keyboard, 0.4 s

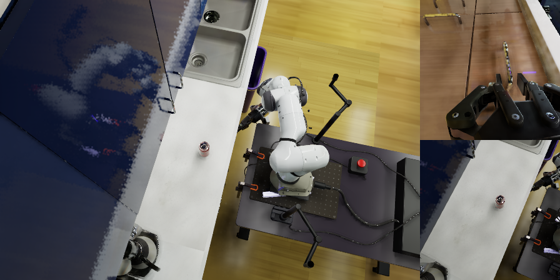R 169 1834 793, -78 0 -63, 0 -100 1, 32. Camera 1711, 0 93 37, 100 0 0

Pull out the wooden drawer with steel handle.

> r1 x32
